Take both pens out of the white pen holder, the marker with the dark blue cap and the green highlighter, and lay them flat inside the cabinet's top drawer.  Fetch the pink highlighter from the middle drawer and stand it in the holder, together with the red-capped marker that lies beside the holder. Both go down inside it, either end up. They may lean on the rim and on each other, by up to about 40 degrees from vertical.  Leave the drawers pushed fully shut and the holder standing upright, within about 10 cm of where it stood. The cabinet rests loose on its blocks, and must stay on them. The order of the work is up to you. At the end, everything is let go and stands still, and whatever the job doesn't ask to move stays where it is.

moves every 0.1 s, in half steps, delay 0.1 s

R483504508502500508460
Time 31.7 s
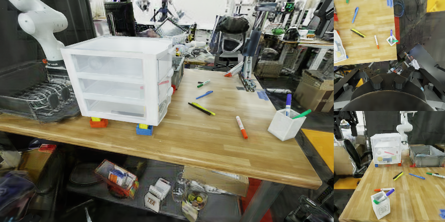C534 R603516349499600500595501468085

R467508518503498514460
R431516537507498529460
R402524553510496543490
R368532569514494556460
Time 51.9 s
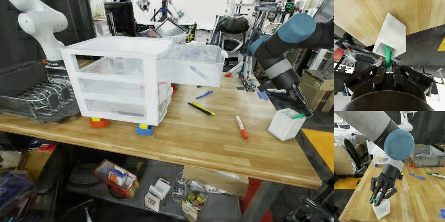C534 R625577363548564440566518573017

R506484499
R509468496
R520434489
R527406485
R531376482500502502490
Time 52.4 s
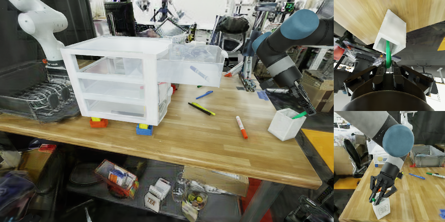C534 R626573363548564440566518573017

R532354480502502501490
R481350490514514509490
R432352500524524515490
R380358513536534520490
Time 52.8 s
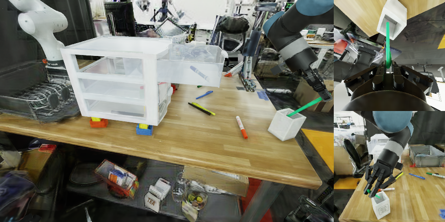C534 R629557361547566441567517572017

R345362521543542525490
R321366525548546528490
R309366527548548530490
R303366529550550529490
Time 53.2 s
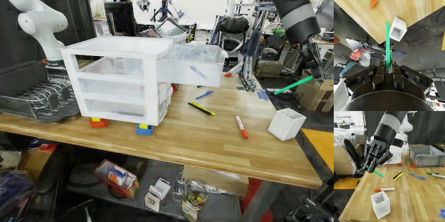C534 R612541363531579446577513563017

R301366529550550529490
R297374530550550529490
R292384532550550529490
R284408534548548530490
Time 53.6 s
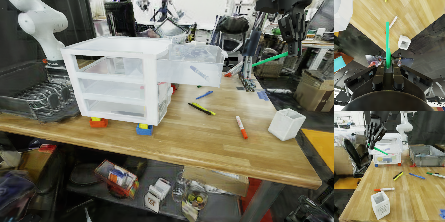C534 R589525366511591460587510548017

R277430537546546530490
R271464539543542527490
R267492540541540525490
R267518540539536524490
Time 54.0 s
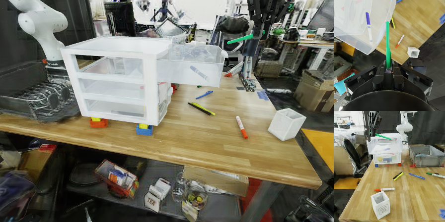C534 R563517371494598479594513532017

R267538540536534522490
R282560536532532521490
R298578532527528518490
R349606522520522514490
